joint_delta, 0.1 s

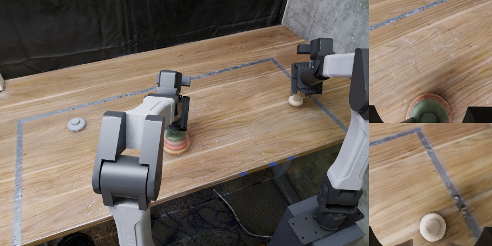R joints -26 102 66 -12 0 0, 395 -438 62, 61 -29 -74, -43 -90 0, 48. L joints -29 102 70 -16 0 0, 388 33 79, 59 -33 -74, -48 -88 0, 39. Camera -200 230 746, 65 -25 -72, -37 -93 0

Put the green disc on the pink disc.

R500500500500500500499 L502481551430508502508
